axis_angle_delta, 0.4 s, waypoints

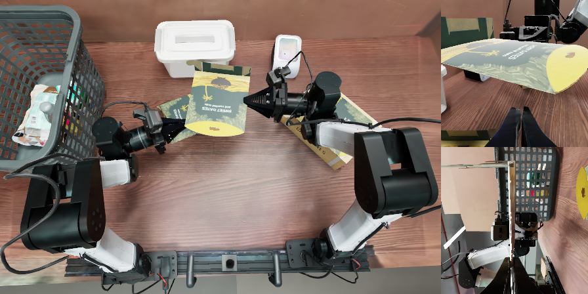R 381 -69 204, 14 99 0, -2 0 -100, 1. L 345 98 173, 28 -96 0, -96 -28 1, 0. Camera 60 29 792, 33 -3 -94, -8 -100 0

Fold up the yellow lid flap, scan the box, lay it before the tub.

right position: 0.0 0.0 0.0; rotation: -0.16 0.78 0.61 0.4; gripper: 0.0
left position: -4.5 -3.8 1.4; rotation: -0.01 0.93 -0.35 0.6
